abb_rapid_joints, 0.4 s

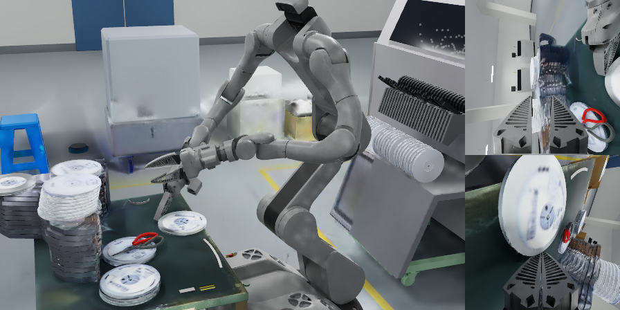R joints -46 -43 -46 -93 -73 2 11, 539 -59 16, 67 49 -56, 25 57 78, 0. L joints 50 43 47 -122 61 29 -14, 570 8 224, 86 -42 -28, -26 12 -96, 49. Base. Camera 1115 1725 939, -42 -84 -34, -90 45 0
T_ROB_R: MoveAbsJ [-46.0,-42.8,-45.7,-93.1,-72.9,1.9,10.8], vmax, fine, tool0;
T_ROB_R: g_MoveTo 0.0;
T_ROB_L: MoveAbsJ [49.8,43.0,46.7,-122.1,60.9,28.5,-14.4], vmax, fine, tool0;
T_ROB_L: g_MoveTo 48.5;
Set_base [0.0,0.0,0.0];

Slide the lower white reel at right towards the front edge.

T_ROB_R: MoveAbsJ [-47.9,-42.4,-46.3,-95.8,-74.3,-0.3,12.2], vmax, fine, tool0;
T_ROB_L: MoveAbsJ [52.0,44.1,46.3,-123.3,61.2,29.4,-12.7], vmax, fine, tool0;
T_ROB_L: g_MoveTo 50.0;
